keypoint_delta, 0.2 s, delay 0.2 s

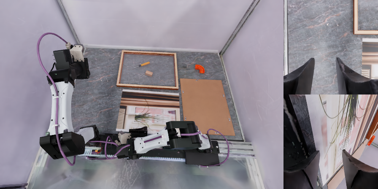R 24 881 234, 3 67 75, 4 -75 66, 39. L -295 642 482, 4 65 76, 100 0 -5, 37. Camera 910, 1 88 48, 100 -1 0

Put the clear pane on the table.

R500473500508502499506494504 L500500500496500500505500500
